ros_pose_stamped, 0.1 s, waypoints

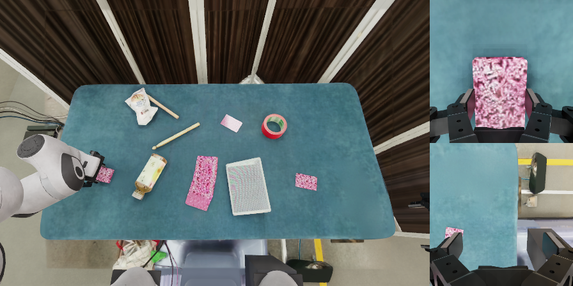R 236 -527 304, -2 -1 -100, -100 -1 2, 85. L 402 450 29, 0 0 -100, -98 19 0, 52. Camera 239 -22 846, 35 1 -94, 2 -100 0
right_pose: {position: {x: 0.2356, y: -0.5275, z: 0.3037}, orientation: {x: 0.710, y: -0.704, z: -0.002, w: 0.010}}
right_gripper: {position: 0.0850}
left_pose: {position: {x: 0.4017, y: 0.4496, z: 0.0286}, orientation: {x: 0.638, y: -0.770, z: -0.002, w: 0.001}}
left_gripper: {position: 0.0519}

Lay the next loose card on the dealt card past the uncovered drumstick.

right_pose: {position: {x: 0.2356, y: -0.5265, z: 0.3042}, orientation: {x: 0.710, y: -0.704, z: -0.002, w: 0.010}}
left_pose: {position: {x: 0.4033, y: 0.4504, z: 0.0231}, orientation: {x: 0.632, y: -0.775, z: 0.000, w: -0.002}}
left_gripper: {position: 0.0297}
